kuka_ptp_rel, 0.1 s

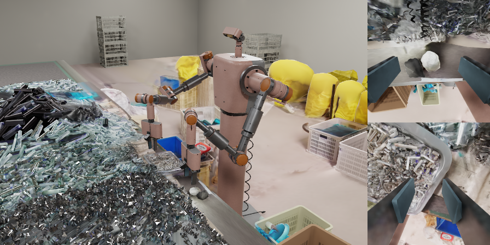R joints 159 -102 -134 -45 41 104 12, 515 -33 49, -1 6 -100, 49 -87 -6, 36. L joints -114 -85 102 -110 -12 131 -20, 455 416 75, 1 0 -100, 4 -100 0, 78. Camera 952 1672 844, -33 -88 -34, -94 35 0

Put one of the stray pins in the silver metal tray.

R: PTP_REL {A1 1.28, A2 0.57, A3 -1.72, A4 3.44, A5 1.05, A6 -1.78, A7 -9.64}
R: GRIP(35.9)
